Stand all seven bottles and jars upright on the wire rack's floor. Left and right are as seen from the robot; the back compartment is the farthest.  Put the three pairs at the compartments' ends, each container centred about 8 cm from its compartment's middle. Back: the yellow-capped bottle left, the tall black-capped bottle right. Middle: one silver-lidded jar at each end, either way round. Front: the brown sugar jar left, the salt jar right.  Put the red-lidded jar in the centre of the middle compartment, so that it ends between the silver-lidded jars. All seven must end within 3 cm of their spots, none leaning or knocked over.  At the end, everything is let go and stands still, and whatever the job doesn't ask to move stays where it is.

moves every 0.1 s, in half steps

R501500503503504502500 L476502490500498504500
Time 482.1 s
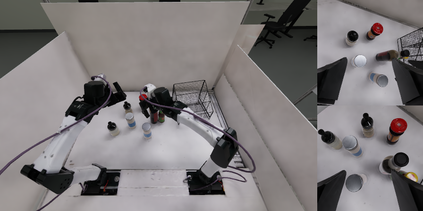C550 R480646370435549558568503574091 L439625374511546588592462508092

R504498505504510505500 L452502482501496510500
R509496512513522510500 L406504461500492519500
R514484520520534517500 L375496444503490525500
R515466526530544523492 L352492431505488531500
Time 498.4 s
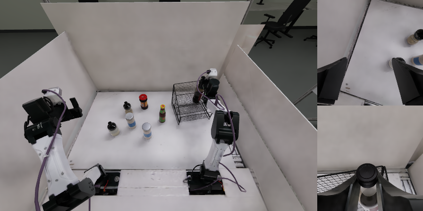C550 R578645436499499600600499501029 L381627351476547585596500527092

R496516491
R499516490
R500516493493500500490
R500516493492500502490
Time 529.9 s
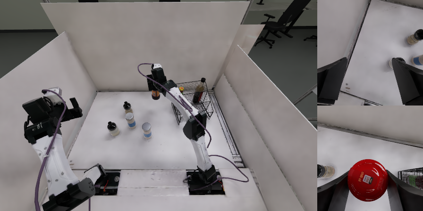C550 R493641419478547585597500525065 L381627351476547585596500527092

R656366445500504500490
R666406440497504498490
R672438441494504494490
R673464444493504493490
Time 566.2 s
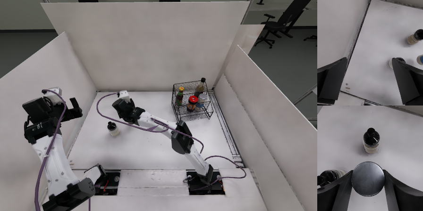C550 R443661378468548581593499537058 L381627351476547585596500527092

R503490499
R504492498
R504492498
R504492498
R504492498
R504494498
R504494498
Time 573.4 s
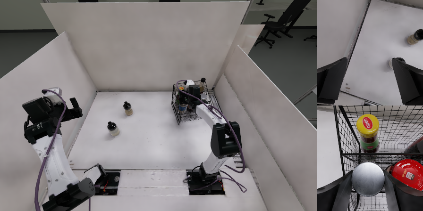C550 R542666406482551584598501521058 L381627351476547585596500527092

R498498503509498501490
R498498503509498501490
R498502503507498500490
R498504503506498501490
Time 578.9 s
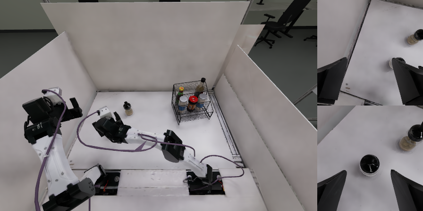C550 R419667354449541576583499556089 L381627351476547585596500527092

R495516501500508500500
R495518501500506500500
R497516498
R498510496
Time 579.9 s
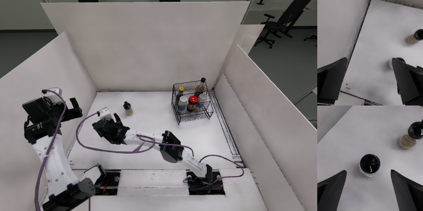C550 R418669354452541578585499553089 L381627351476547585596500527092

R481502535
R471514551
R472534560
R488564551497498493500
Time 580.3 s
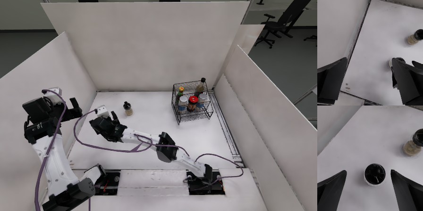C550 R412669359451538579585502552089 L381627351476547585596500527092

R499584537496496491500
R505596515496494491500
R499588509499494497500
R492564502501492503500
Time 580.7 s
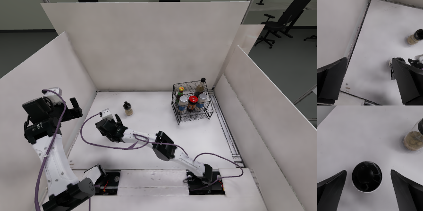C550 R414686363455544578586497551089 L381627351476547585596500527092

R491538504503494507500
R487510506505494508500
R491500506503494507500
R494498506502494504500
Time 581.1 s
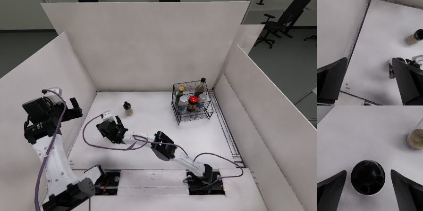C550 R413688363454542578586499551089 L381627351476547585596500527092

R498504503502494501500
R498506503
R499506502
hold
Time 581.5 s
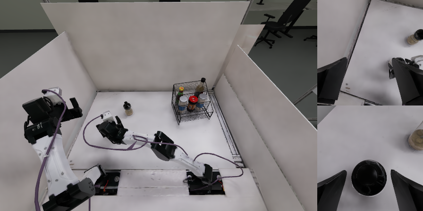C550 R413689363453541578585499552089 L381627351476547585596500527092

R500500504
R502496504
R501492503
R502490501
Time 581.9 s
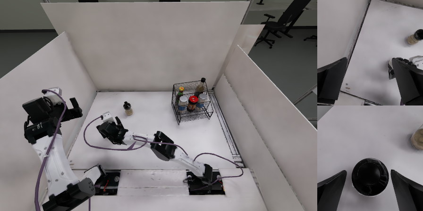C550 R412691362451542577584498554089 L381627351476547585596500527092

R501486503
R501486503
R502478508
R504470512
R504472512
R502472508
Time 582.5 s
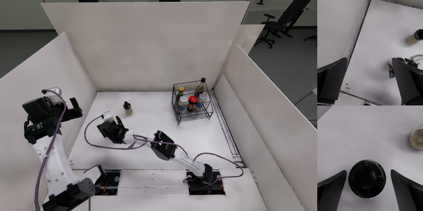C550 R413691364452542577584498554089 L381627351476547585596500527092

R501470503
R498472499
R498470499
R497470498
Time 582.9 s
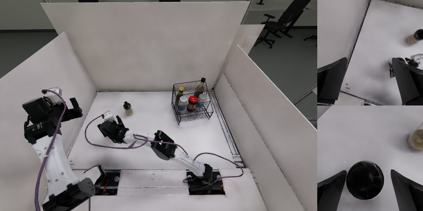C550 R413691364452542577585498553089 L381627351476547585596500527092

R497472498
R498474499
R500484500
R503490499
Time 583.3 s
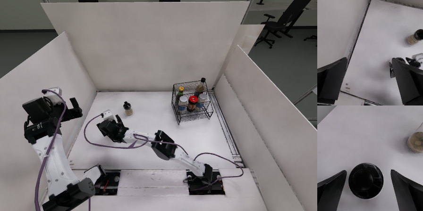C550 R413688364452542577585499553089 L381627351476547585596500527092

R500492500
R500492500
R500494500
hold
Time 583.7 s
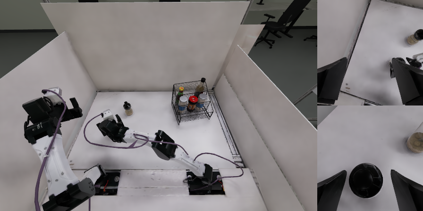C550 R413687364452542577585499553089 L381627351476547585596500527092

hold
hold
hold
R500504500
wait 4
R498510499
R498514496
R497520493
R497520493
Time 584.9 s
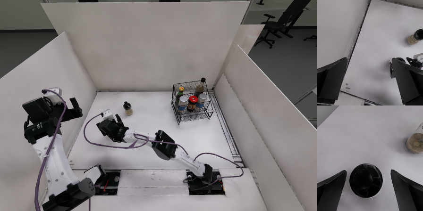C550 R413687364452541577585499553089 L381627351476547585596500527092

R497520493
R499522495
R499522495
R499520495
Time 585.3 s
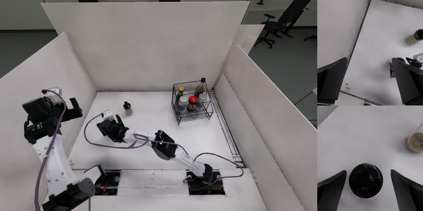C550 R413688364452541577585499553089 L381627351476547585596500527092

R499514495
R499510495
R499512495
R499508497
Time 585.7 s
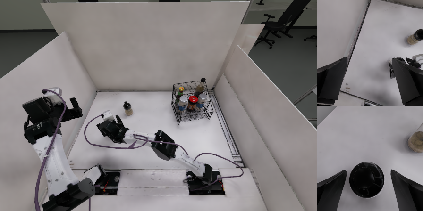C550 R413688364451541577584499554089 L381627351476547585596500527092

R498506499
R502506501
R501506503
R501506503
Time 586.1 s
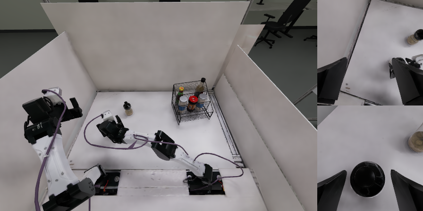C550 R413688364451541577584499554089 L381627351476547585596500527092

R502506501
R499506502
R500506500
R500506500
R500506500
R500506500
R500506500500500500460
R500504500500500500460
R500504500500500500460
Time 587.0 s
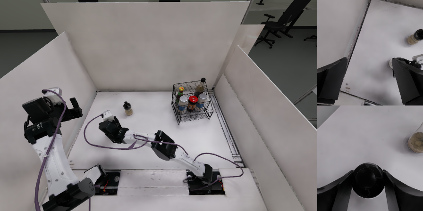C550 R413688364452540578585500553058 L381627351476547585596500527092

R501510498498500496460
R501510498499500497460
R501510498499500497460
R501488498
R501464498
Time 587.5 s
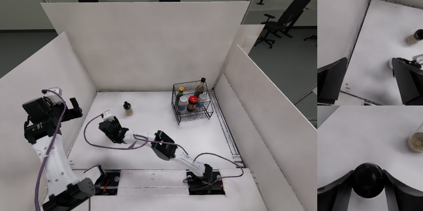C550 R413688364452540578585499553058 L381627351476547585596500527092

R505430496
R508398495
R510386495
R509382494503500511490
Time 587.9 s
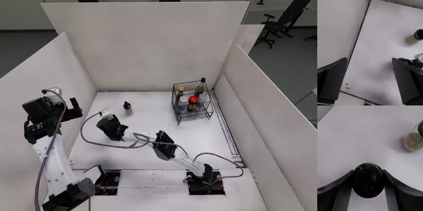C550 R415683363454545577585495553058 L381627351476547585596500527092

R506404494504500512490
R503408495503500514490
R496398500506500520490
R493394500507500523490
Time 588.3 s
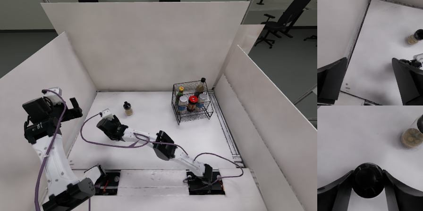C550 R417686362457549576584492553058 L381627351476547585596500527092

R490390501509500524490
R487390502509500524490
R489392503509500524490
R490396501509500524490
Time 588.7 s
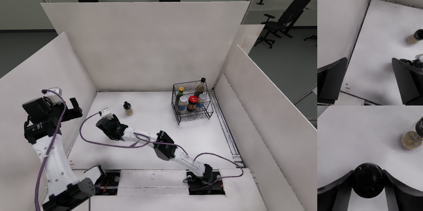C550 R416681362455547576584494553058 L381627351476547585596500527092

R495416501507500519490
R496444502506500513490
R496484502503500507490
R496520502
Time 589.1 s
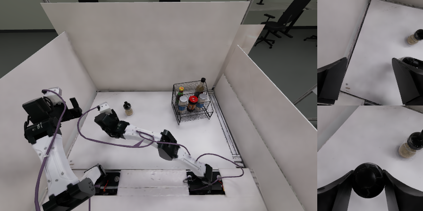C550 R415667363451539578585501553058 L381627351476547585596500527092

R499536502497500493490
R500538500498500492490
R500538500498500492490
R502536501498500492490
R502536501498500492490
R500536500498500492490
R500536500497500493490
R500532500497500493490
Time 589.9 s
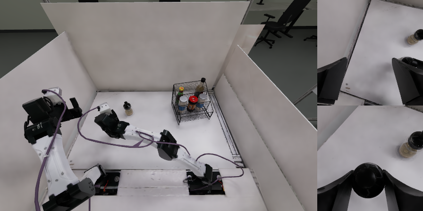C550 R415669363451540578585500553058 L381627351476547585596500527092

R502524501
R502510501
hold
R503496499
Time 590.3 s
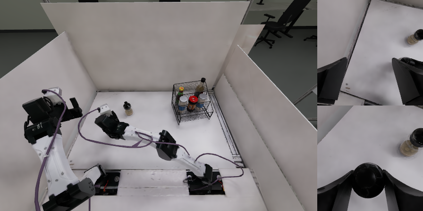C550 R415672363452541577585499553058 L381627351476547585596500527092

R503496499
R503496499
R503496499
R502496501
R502494501
R502492501
R500492500
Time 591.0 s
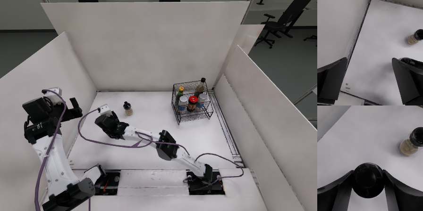C550 R415673362452542577585498553058 L381627351476547585596500527092

R500492500
R523482505502502501490
R546472509502504501490
R591448516501508503490
R617396527504512512490
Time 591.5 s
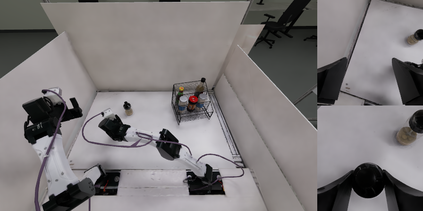C550 R424682360458550575584491553058 L381627351476547585596500527092

R639346541509516524490
R643320550513518532490
R645332547514518530490
R643362538511516523490
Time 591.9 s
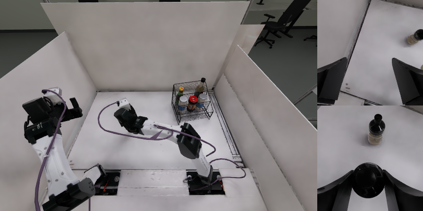C550 R449662367462545581590495544058 L381627351476547585596500527092

R644398532508514514490
R647422529504512509490
R650436526503510507490
R658442526502510504490
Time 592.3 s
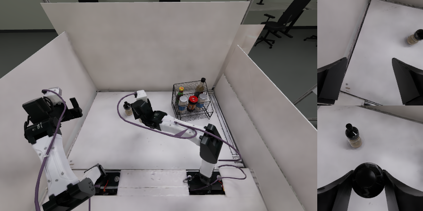C550 R472651372468542585593499536058 L381627351476547585596500527092

R665454526503510502490
R666466524503510499490
R662478522503508499490
R658484522501508498490
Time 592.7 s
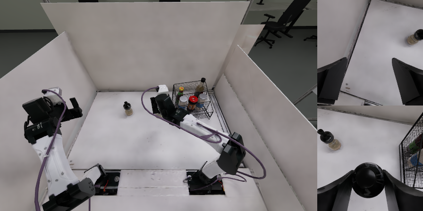C550 R501646377477541588597500526058 L381627351476547585596500527092

R655488522501506498490
R654488524501504498490
R652488523501504498490
R651488522501502498490
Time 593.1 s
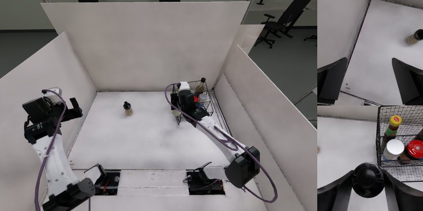C550 R529644381487541590599500515058 L381627351476547585596500527092

R646488522501500498490
R642490521501498498490
R641490523501498498490
R638490523501496498490
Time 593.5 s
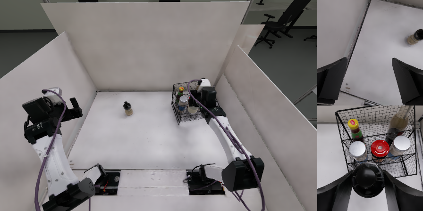C550 R558643385496542591600500504058 L381627351476547585596500527092

R631498531501494498490
R624502543503494499490
R593524562504490500490
R571538576507490500490
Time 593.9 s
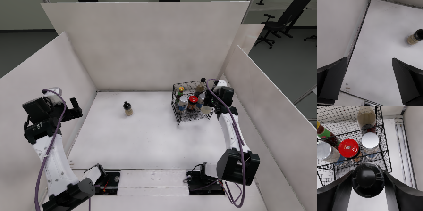C550 R581649388503546589600502496058 L381627351476547585596500527092

R535532573513486498490
R510520567515486498490
R499502548516488496490
R496492533514490497490
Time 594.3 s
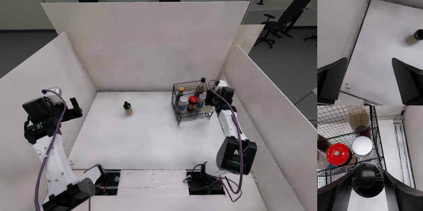C550 R585654394501545589600502498058 L381627351476547585596500527092

R497490524511490497490
R495492520508490498490
R495494520508490498490
R496494518508492498490
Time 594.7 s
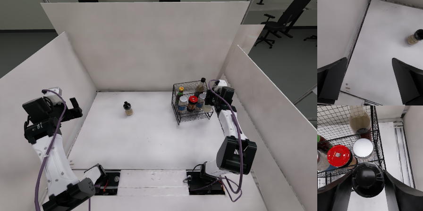C550 R584654396500544590600502500058 L381627351476547585596500527092

R497496517508494498490
R498496511505496499490
R499498506
hold
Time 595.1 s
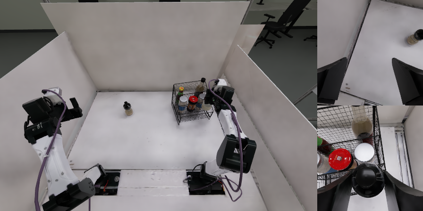C550 R584652397498540591600501502058 L381627351476547585596500527092

R500504500
R501506498
R501504498
R501504498
R501504498
R501504498
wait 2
R497514501
R495528504
